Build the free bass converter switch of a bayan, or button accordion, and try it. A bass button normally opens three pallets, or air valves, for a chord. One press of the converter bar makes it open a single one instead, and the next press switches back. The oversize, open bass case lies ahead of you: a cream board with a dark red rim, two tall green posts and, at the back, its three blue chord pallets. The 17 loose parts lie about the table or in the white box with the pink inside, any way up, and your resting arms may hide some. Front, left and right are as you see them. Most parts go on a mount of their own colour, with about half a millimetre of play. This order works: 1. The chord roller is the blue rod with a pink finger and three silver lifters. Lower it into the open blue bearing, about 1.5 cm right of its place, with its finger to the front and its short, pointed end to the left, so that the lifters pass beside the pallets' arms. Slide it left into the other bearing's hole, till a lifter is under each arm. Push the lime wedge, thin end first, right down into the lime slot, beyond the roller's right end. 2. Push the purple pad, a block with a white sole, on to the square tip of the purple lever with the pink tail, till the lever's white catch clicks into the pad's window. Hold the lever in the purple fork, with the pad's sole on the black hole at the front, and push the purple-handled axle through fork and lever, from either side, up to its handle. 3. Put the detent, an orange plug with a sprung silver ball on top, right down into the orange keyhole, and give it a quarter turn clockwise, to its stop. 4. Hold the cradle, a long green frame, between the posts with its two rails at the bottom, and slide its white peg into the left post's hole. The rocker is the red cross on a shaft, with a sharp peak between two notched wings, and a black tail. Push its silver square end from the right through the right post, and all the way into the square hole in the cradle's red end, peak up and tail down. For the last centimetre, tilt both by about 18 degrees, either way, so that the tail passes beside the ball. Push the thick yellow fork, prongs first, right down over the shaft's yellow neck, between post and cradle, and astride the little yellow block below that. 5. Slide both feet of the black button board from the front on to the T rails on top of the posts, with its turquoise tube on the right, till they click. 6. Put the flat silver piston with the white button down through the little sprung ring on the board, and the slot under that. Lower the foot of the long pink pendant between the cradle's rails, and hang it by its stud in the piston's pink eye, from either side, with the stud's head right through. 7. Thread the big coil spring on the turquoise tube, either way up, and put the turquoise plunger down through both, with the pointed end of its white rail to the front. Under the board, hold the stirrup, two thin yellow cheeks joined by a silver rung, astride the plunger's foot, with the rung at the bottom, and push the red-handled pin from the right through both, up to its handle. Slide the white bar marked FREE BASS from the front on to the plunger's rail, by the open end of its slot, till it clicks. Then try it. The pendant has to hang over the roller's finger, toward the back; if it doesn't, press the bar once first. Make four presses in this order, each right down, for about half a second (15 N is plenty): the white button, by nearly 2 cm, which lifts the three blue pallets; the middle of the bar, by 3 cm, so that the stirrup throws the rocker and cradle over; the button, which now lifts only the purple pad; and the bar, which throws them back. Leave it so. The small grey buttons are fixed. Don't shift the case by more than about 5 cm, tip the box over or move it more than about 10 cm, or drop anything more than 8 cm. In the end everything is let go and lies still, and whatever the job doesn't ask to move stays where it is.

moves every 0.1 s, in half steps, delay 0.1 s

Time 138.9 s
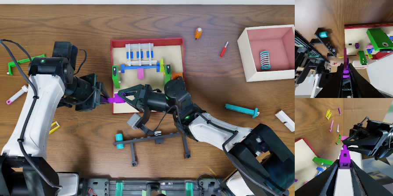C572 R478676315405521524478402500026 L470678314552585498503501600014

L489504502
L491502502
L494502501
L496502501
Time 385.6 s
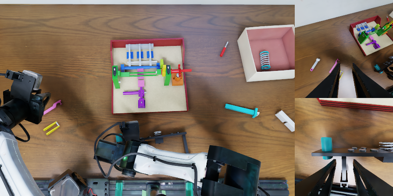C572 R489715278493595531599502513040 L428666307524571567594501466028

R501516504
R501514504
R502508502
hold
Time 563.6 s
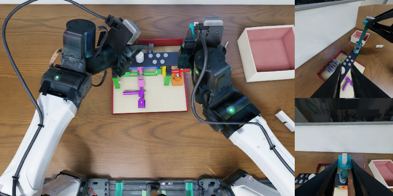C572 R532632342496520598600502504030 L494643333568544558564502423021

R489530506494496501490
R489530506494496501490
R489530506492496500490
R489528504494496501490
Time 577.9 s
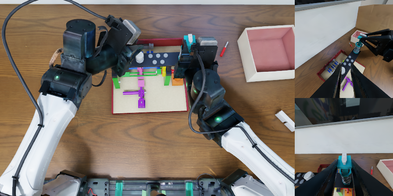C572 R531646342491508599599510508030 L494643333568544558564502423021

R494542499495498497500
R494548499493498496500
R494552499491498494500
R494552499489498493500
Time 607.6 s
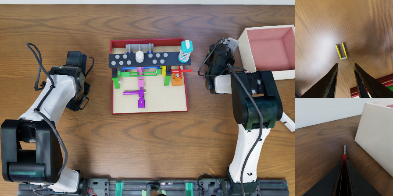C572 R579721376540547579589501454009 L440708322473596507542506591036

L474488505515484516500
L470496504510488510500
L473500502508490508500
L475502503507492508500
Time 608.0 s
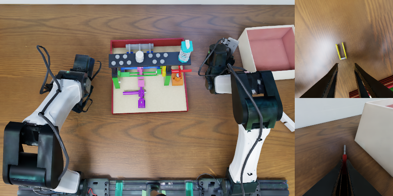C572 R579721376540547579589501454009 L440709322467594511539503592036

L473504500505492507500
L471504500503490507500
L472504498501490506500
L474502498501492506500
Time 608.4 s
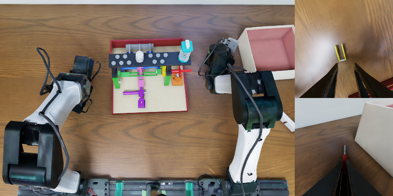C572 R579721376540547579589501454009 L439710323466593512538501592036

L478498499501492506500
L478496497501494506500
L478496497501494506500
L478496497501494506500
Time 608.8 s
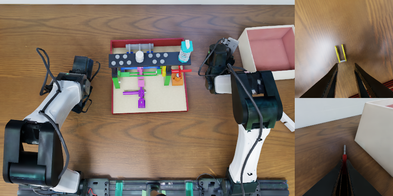C572 R579721376540547579589501454009 L439711323466593512537502593036

L484496498501494506500
L490498500
L494498499
hold
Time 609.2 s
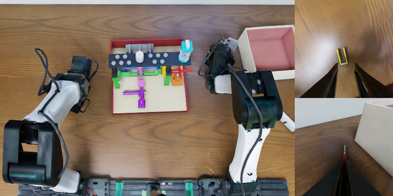C572 R579721376540547579589501454009 L436710323463592512536502593036

hold
hold
hold
L504500493500478500516
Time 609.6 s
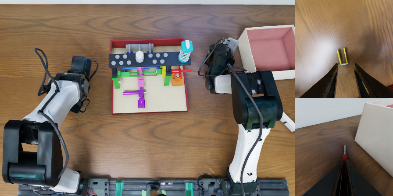C572 R579721376540547579589501454009 L436710323463592512535502594036

L507500487498458500516
L509496498502462498508
L510486521513476499500
L511482525513490499500
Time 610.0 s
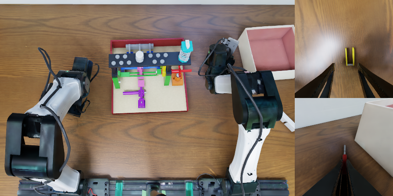C572 R579721376540547579589501454009 L435712319462592501519507598052

L509484523508496500500
L509484523508500500500
L510486521508502500500
L509490514
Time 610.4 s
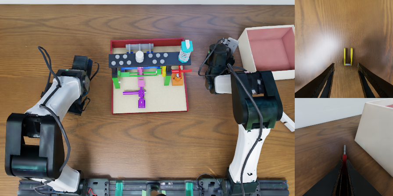C572 R579721376540547579589501454009 L435711321462592502515504599052

L508492512
L504494509
L503496505
hold
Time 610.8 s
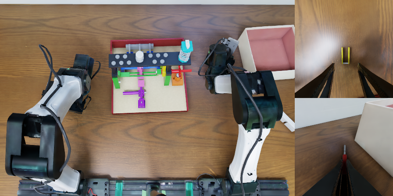C572 R579721376540547579589501454009 L436710322462592504516503599052

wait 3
L494514501
L487526501
L484534497498498500500
L482542482492498500500
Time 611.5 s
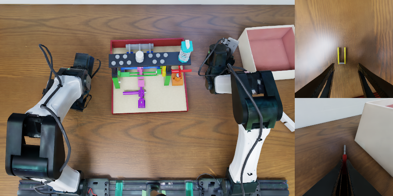C572 R579721376540547579589501454009 L436710325462592508516498599052

L479548475488498499500
L479546475487500501500
L483540476488500499500
L483538476488500499500
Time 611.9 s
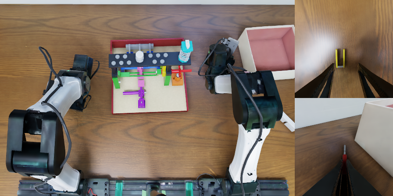C572 R579721376540547579589501454009 L435714325462592509516497599052

L483538476488500499500
L483540476488500499500
L485538474488500499500
L486532472488500499500
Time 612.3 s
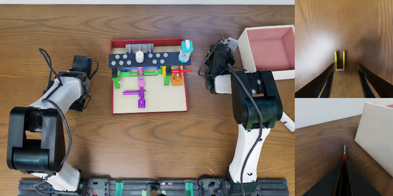C572 R579721376540547579589501454009 L434716326462592509516497599052

L488528473488500499500
L489526475490500500500
L489526475490500500500
L489526475490500500500
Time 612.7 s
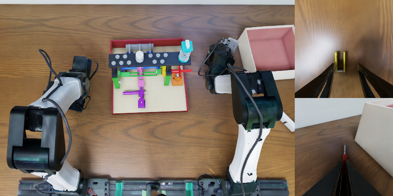C572 R579721376540547579589501454009 L434717325462592508516498599052

L492520480490500500500
L496510491
L499504496
hold
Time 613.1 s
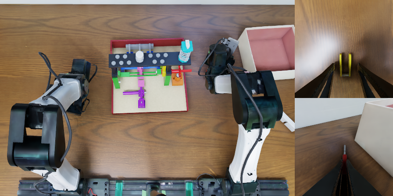C572 R579721376540547579589501454009 L433720323462592504516502599052

hold
L500502498500500500460
L500502498500500500460
L500500500500500500468
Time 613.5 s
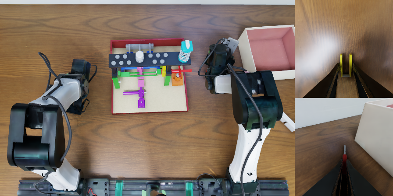C572 R579721376540547579589501454009 L432720323462592504516503599027

L500500500500500498478
L500500500500500498478
L502500500500500500478
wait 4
R500478498 L502478500
R500454498 L500454500
R495430513495494497492 L513430497504506501490
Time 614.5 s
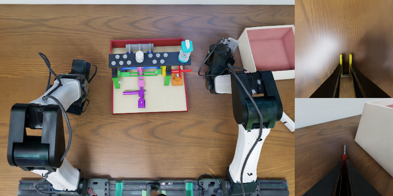C572 R579721376540548578589501454009 L432720321461592502516505599022

R490410535493486494492 L527408508516512503490
R480394571488468489492 L543408501523522507490
R471384596485452484492 L556420486524530511490
R463370600480434481492 L558438460521538517490
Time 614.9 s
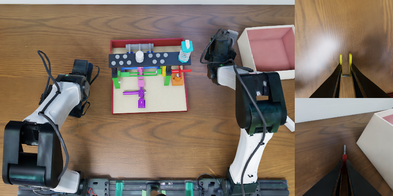C572 R578715380536558573592491462009 L437709318461592507523502597022

R455366594474422478492 L556452443520544523490
R450366571474412478492 L563456467526556528490
R447370554476406478492 L569456493533564534490
R445396518475400482492 L581456522537568537490
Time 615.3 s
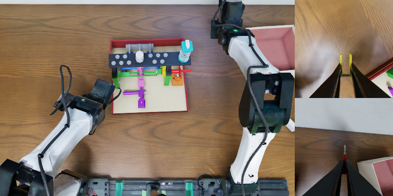C572 R574694392516569571598479499009 L450703308459586529550495587022

R444412494477396485492 L590452536540570540490
R442430467482394490492 L602446541542568542490
R439438452488392497492 L608442538544564542490
R437456435493390505492 L614444531542558542490
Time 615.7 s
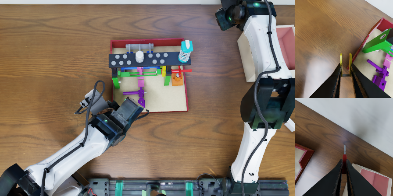C572 R569680389489581558585478547009 L469699312466571562580487558022

R434468426497390512492 L614448523540552544490
R435486416503390521492 L617452518536544541490
R434492412510392529492 L621450517535538536490
R436502408516400538492 L630450523535532528490
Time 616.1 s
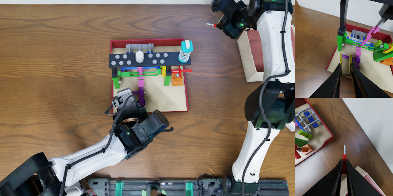C572 R562677377459584537552488584009 L490695314479552583595491530022

R436508400519408545492 L639444529534528522490
R440494401528420551492 L632458531528522521490
R443472405535430555492 L628470534522518519490
R450452413543444557492 L613480535519514516490
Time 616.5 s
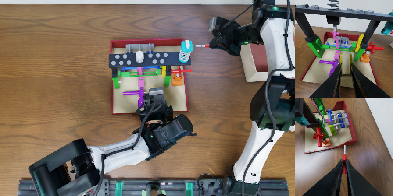C572 R554686362432572514515495599009 L511693319489537592599495513022

R456446423547456557492 L606486532517512514490
R463446435540470544492 L591490532516510512490
R471450444530482531492 L583492533514508509490
R477454458522490519492 L556490541510506508490
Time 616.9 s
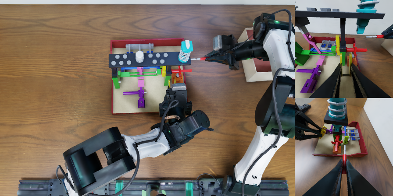C572 R549685351415553506497484599009 L526695325494529595600499507022

R484458470517494514492 L534484551509502506490
R490466481512498511492 L520472547505502505490
R492472488508498508492 L515464544
R492472490507500508492 L518462531
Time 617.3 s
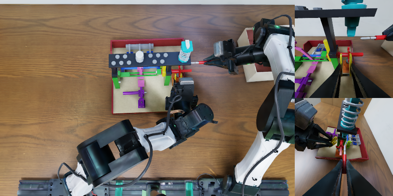C572 R548682347413549506495479598009 L530696331494526596600502506022

R493472492509500506492 L520466523
R493472492507500506492 L517472514
R494472490507500508492 L518474510
R495476495505500505492 L517474508503502495490
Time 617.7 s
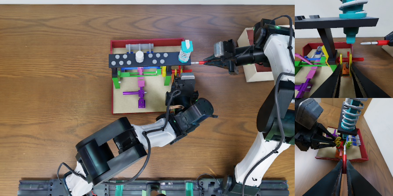C572 R547681347412548507495478597009 L530694334494526596600504505022

R497486497 L517474508503502495490
R498496498 L517474508503502495490
L517474508503502495490
L513478507
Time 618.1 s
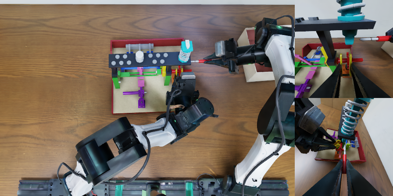C572 R547679346412546508496475597009 L531693334494526597600503505022

L507486504
L503492503
L502494500
L500496500
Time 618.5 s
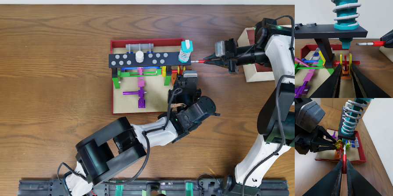C572 R547679346411546508496475597009 L532692335495525597600502504022

L500496500
hold
hold
hold
L500496500
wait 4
L500492500
L500488500
L500484502
L499482504
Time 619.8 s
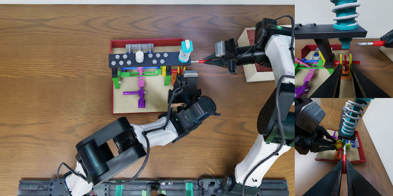C572 R547679346411546508496475597009 L532692335495525597600503504022

L499484504
L500490502
L500494502
L500494500
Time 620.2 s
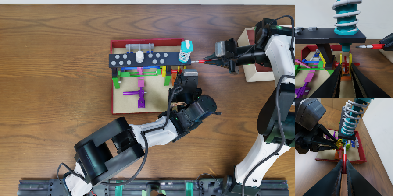C572 R547679346411546508496475597009 L532690335495525597600502505022

L500494500
L500494500
L500496500
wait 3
L500498502
L499496504
L499492506
L499490506
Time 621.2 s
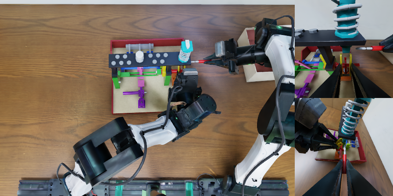C572 R547679346412546508496475597009 L532689336495525597600502504022

L501490504
L501490504
L501490506
L501490506
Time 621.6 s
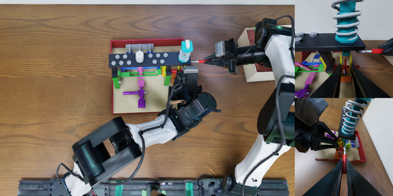C572 R547679346412546508496475597009 L532688336495525597600502504022

L501490506
L501490504
L499490504
L501490506
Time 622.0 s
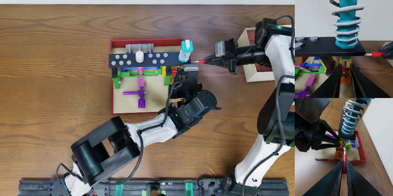C572 R547679346412546508496475597009 L532686337495525597600502504022

L501492504
L500496502
hold
hold
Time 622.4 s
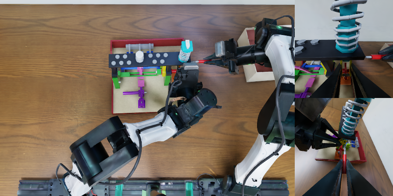C572 R547679346412546508495476597009 L532685338495525597600502504022

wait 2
R495498497502498502492
R489496495
R485496493502496502492
R481496494
R478498497
R482500498
R482498498
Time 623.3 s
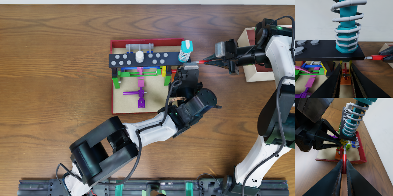C572 R547678345412546508495475597009 L532685338495525597600502504022

R484500498
R484500498
R484500498
R484498498
R488498499
